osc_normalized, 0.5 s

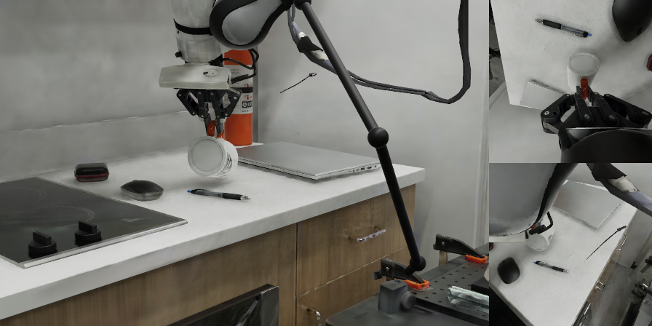R 602 170 125, 23 -37 -90, 86 50 2, 16. Camera -412 1067 316, 70 -68 -20, -70 -72 0

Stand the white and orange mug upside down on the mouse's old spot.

[0.234, 0.242, 0.001, 0.410, 0.198, -0.203, 1.00]
